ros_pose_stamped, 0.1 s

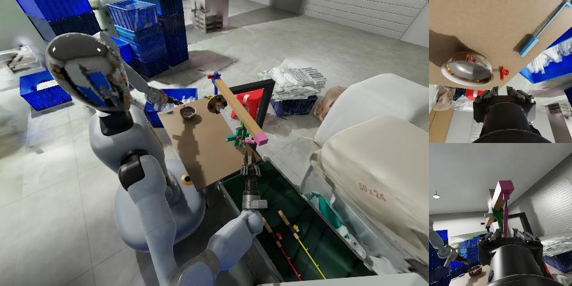R 452 -245 668, 47 80 37, 88 -40 -26, 28. L 397 541 474, 72 30 -63, -39 92 0, 23. Camera 75 -585 1304, 32 57 -76, 87 -49 0
right_pose: {position: {x: 0.4523, y: -0.2453, z: 0.6679}, orientation: {x: -0.523, y: -0.206, z: -0.653, w: 0.507}}
right_gripper: {position: 0.0282}
left_pose: {position: {x: 0.3969, y: 0.5412, z: 0.4741}, orientation: {x: -0.178, y: 0.884, z: 0.085, w: 0.424}}
left_gripper: {position: 0.0231}

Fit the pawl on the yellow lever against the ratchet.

right_pose: {position: {x: 0.4522, y: -0.2451, z: 0.6678}, orientation: {x: -0.523, y: -0.206, z: -0.654, w: 0.507}}
left_pose: {position: {x: 0.4030, y: 0.5434, z: 0.4627}, orientation: {x: -0.178, y: 0.884, z: 0.086, w: 0.424}}
left_gripper: {position: 0.0240}
